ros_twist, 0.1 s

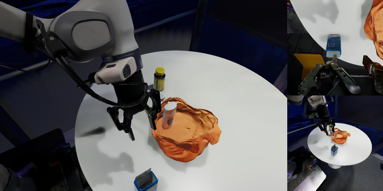R 420 -158 181, -3 -49 -87, 100 -4 0, 62. Camera 268 -398 617, 37 58 -72, 84 -54 0

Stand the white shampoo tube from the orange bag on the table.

twist: {linear: {x: 0.240, y: 0.115, z: -0.038}, angular: {x: 0.86, y: -0.05, z: 0.04}}
gripper: {position: 0.062}
